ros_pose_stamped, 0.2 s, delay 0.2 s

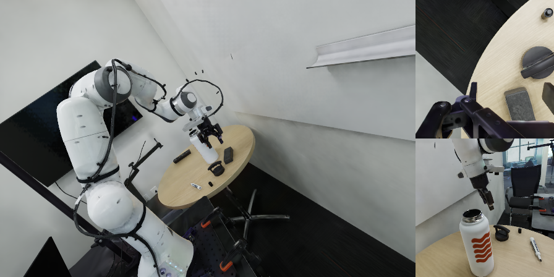R 410 349 157, -12 -22 -97, -68 73 -8, 76. Camera 261 -606 593, 13 92 -36, 77 -32 -55
pose: {position: {x: 0.4096, y: 0.3491, z: 0.1571}, orientation: {x: 0.358, y: -0.925, z: 0.082, w: 0.097}}
gripper: {position: 0.0761}

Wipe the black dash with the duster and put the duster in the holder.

pose: {position: {x: 0.4340, y: 0.4059, z: 0.1115}, orientation: {x: 0.428, y: -0.891, z: 0.089, w: 0.126}}
gripper: {position: 0.0714}
